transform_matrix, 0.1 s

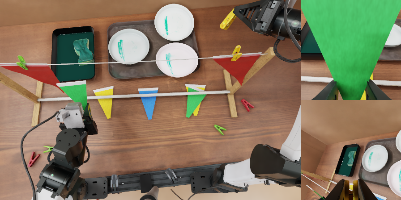R 397 -235 446, 64 67 -36, 32 -67 -67, 14. L 262 209 170, 93 0 -35, 3 -100 6, 28. Camera 50 -6 853, 32 -2 -95, -5 -100 0
right matrix: 0.694 0.320 0.645 0.397 -0.316 -0.669 0.672 -0.235 0.647 -0.671 -0.363 0.446; gripper: 0.014
left matrix: 0.354 0.025 0.935 0.262 0.067 -0.998 0.002 0.209 0.933 0.062 -0.355 0.170; gripper: 0.028

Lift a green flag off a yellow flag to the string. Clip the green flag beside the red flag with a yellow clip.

right matrix: 0.668 0.554 0.497 0.386 -0.111 -0.586 0.803 -0.151 0.736 -0.591 -0.330 0.442; gripper: 0.000
left matrix: 0.310 0.000 0.951 0.276 -0.002 -1.000 0.001 0.215 0.951 -0.002 -0.310 0.172; gripper: 0.013
